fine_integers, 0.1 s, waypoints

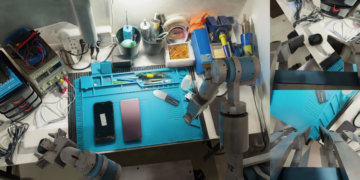R 361 -202 59, 0 0 -100, 57 -82 0, 28. L 327 334 43, 37 53 -77, 82 -57 -1, 74. Camera 59 39 1000, 42 -5 -90, -11 -99 0
36144,-20165,5926,-29966,-9371,19,2819,32746,33430,4279,-23805,-12376,-8645,7393

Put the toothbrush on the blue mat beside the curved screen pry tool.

36138,-20143,5967,-29960,-9376,17,2796,32511,33048,6731,-23911,-12237,-8757,7646
